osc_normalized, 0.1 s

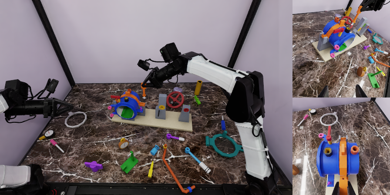R 403 4 231, 12 80 -58, 99 -17 -2, 9. L 266 323 215, 43 -81 -39, -71 -58 40, 38. Camera -173 -25 634, 76 3 -65, 2 -100 -2

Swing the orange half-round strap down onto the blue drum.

[0.000, 0.002, -0.024, 0.006, 0.001, 0.005, 1.00, 0.001, -0.001, 0.002, 0.000, 0.000, 0.000, 0.19]
